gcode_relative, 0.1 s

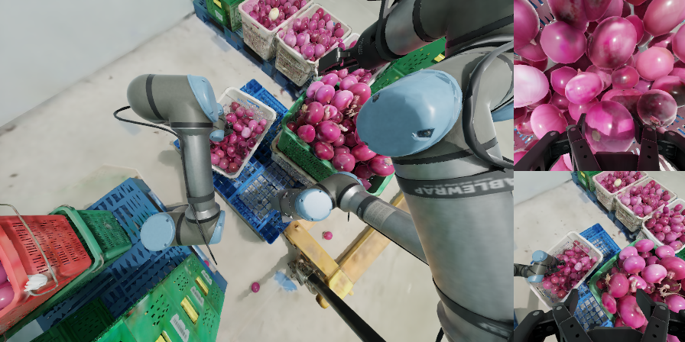R 371 -324 1056, 47 1 -88, 3 -100 0, 88. L 558 61 374, 0 -1 -100, -35 94 -1, 68. Camera 56 -33 1381, 19 -9 -98, -15 -99 7

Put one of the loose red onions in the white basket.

T2 G91 G1 X0.0 Y0.0 Z-0.7 A0.0 B0.0 C0.0 S27.5
